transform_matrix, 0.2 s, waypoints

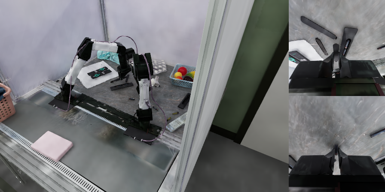R 238 -175 16, 19 -27 -94, -75 -65 4, 9. L 342 58 58, 9 -6 -99, -62 -79 -1, 16. Camera -712 -644 902, 70 33 -64, 43 -90 0
right matrix: 0.627 -0.755 0.192 0.238 -0.704 -0.655 -0.275 -0.175 0.333 0.037 -0.942 0.016; gripper: 0.009
left matrix: 0.784 -0.615 0.086 0.342 -0.612 -0.788 -0.060 0.058 0.104 -0.005 -0.995 0.058; gripper: 0.016

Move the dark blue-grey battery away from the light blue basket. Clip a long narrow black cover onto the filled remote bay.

right matrix: 0.603 -0.761 0.237 0.242 -0.706 -0.648 -0.284 -0.177 0.370 0.004 -0.929 0.017; gripper: 0.000
left matrix: 0.786 -0.611 0.091 0.343 -0.607 -0.792 -0.069 0.058 0.115 -0.001 -0.993 0.061; gripper: 0.000
